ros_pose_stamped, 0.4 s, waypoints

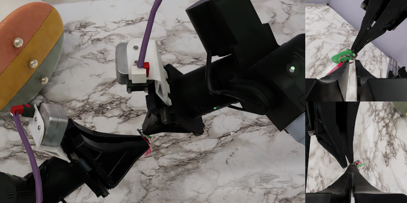R 308 0 262, -6 84 -54, 100 2 -9, 2. L 293 21 236, 51 -85 8, -75 -40 52, 12. Camera 142 0 754, 38 -2 -92, -10 -99 -2
right_pose: {position: {x: 0.3084, y: -0.0002, z: 0.2617}, orientation: {x: -0.630, y: -0.611, z: -0.308, w: 0.367}}
right_gripper: {position: 0.0017}
left_pose: {position: {x: 0.2927, y: 0.0213, z: 0.2363}, orientation: {x: 0.658, y: -0.159, z: 0.517, w: 0.524}}
left_gripper: {position: 0.0123}

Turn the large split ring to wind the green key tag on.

right_pose: {position: {x: 0.3081, y: -0.0004, z: 0.2616}, orientation: {x: -0.630, y: -0.611, z: -0.308, w: 0.367}}
right_gripper: {position: 0.0000}
left_pose: {position: {x: 0.2926, y: 0.0196, z: 0.2374}, orientation: {x: 0.655, y: -0.162, z: 0.524, w: 0.519}}
left_gripper: {position: 0.0117}
